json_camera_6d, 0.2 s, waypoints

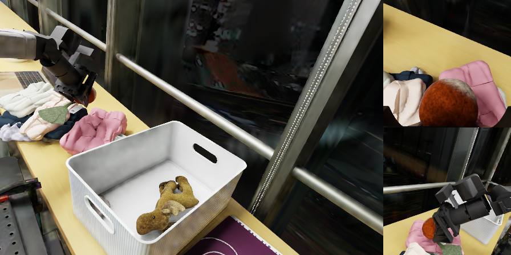R -378 -85 818, 6 31 95, 93 33 -17, 50. Camera 551, 21 -85 -48
{"arm": {"position": [-0.378, -0.085, 0.818], "rotation": [0.364, -0.891, 0.271, 0.929, 0.328, -0.170], "gripper": 0.050}}

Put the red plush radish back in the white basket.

{"arm": {"position": [-0.377, -0.102, 0.787], "rotation": [0.365, -0.880, 0.305, 0.930, 0.326, -0.171], "gripper": 0.010}}
